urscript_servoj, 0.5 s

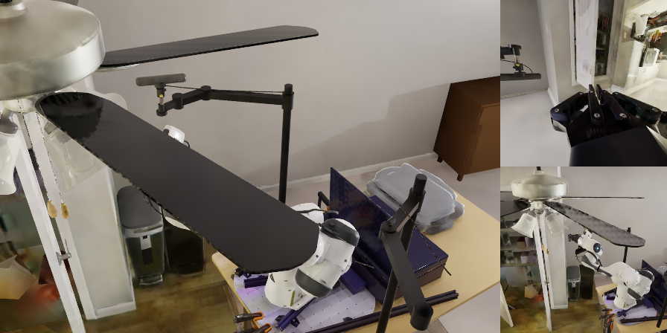R joints -92 -72 47 -135 15 160 30, 437 -239 736, 34 -94 -6, 94 34 -1, 11. Camera 719 987 1510, -41 -70 -59, -86 50 0
servoj([-1.6076, -1.2566, 0.8201, -2.3598, 0.2653, 2.7898, 0.5312])
rq_move(222)

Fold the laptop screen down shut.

servoj([-1.8859, -1.5137, 0.7681, -2.4447, 0.1159, 2.4470, 0.6868])
rq_move(254)
